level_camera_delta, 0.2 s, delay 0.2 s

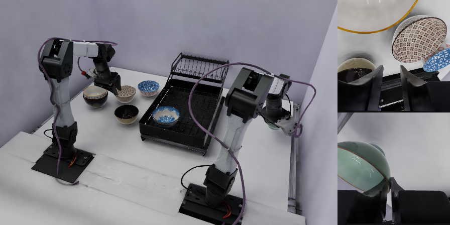R 427 720 899, 31 93 18, -81 35 -47, 6. L -256 714 1129, 9 97 24, 33 -26 91, 30. Camera 820, 0 60 80, 100 0 0

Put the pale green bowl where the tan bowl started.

R499513502499500501494 L504510510503500498501
